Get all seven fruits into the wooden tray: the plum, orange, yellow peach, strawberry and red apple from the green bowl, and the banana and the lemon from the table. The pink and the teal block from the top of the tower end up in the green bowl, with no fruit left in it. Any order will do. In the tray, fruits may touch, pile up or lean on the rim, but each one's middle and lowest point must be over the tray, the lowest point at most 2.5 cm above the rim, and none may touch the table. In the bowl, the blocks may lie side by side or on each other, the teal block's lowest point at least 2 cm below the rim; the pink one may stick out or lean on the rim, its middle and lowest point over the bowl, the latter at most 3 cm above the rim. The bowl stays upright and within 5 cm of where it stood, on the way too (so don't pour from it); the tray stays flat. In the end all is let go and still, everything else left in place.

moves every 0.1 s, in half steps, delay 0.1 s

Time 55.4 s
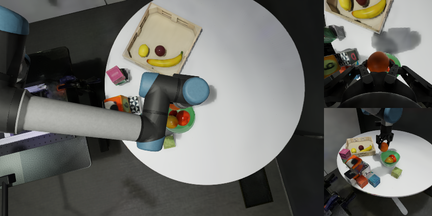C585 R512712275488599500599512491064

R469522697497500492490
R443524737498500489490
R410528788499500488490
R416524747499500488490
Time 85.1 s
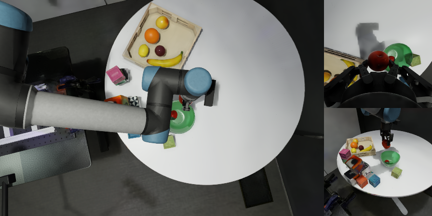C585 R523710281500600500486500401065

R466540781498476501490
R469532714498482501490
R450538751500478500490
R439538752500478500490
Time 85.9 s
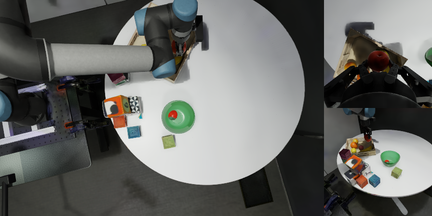C585 R515716336501600500503500400065

R487512535
R492510517
R494510509
R496508505
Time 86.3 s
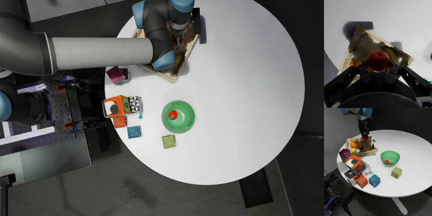C585 R513717342500600500505500400065

R498506501
hold
hold
hold
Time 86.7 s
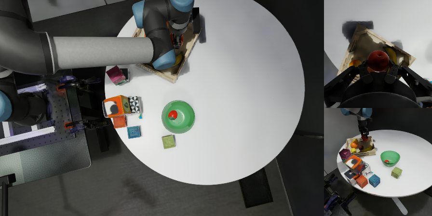C585 R513718343499600500505500400065

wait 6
R501510497
R500522500
R500534500
R497544499
R497542499
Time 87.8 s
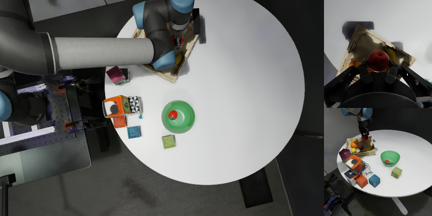C585 R513719343500600500505500400065

R497546499
R497548499
R497552499
R497554499
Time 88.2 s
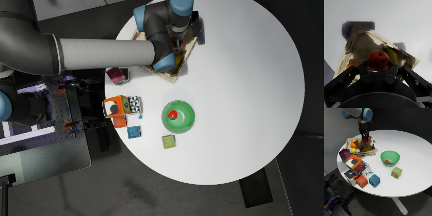C585 R513724343500600500505500400065

R496548501
R496542501
R496538501
R494534499
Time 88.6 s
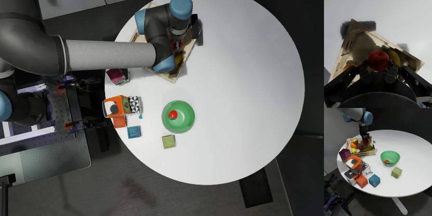C585 R513729343500600500505500400065

R494530499
R494526499500500500521
R496520501500500500521
R496516501500500500521
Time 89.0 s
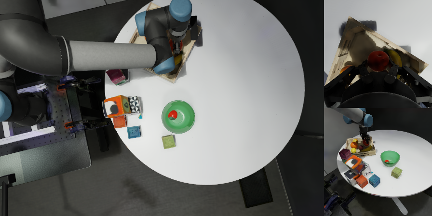C585 R513732343500600500505500400065

R497512499500500500521
R496498501500500500520
R496484501500500500505
R496472501
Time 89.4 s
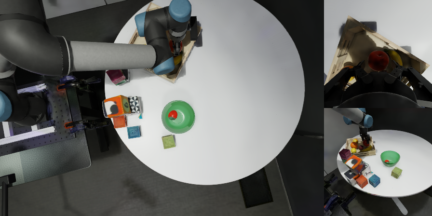C585 R513732343500600500505500400085

R496460501
R497454499
R498462501
R500458500500500500480
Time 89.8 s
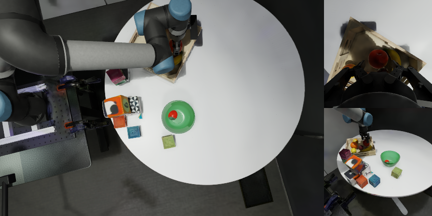C585 R513729342500600500505500400085

R500456500500500500480
R501452502500500500480
R501456502
R501464502500500500490
